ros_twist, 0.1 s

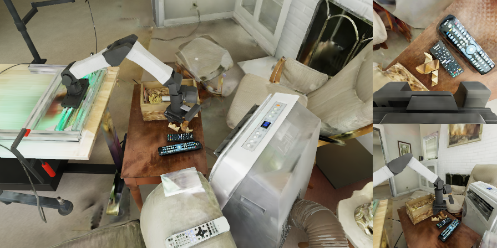R 454 -39 81, 6 3 -100, -55 -83 -6, 42. Camera 543 -869 943, -1 67 -74, 100 2 0

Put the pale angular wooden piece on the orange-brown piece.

twist: {linear: {x: -0.008, y: 0.002, z: -0.015}, angular: {x: -0.03, y: 0.00, z: -0.01}}
gripper: {position: 0.042}
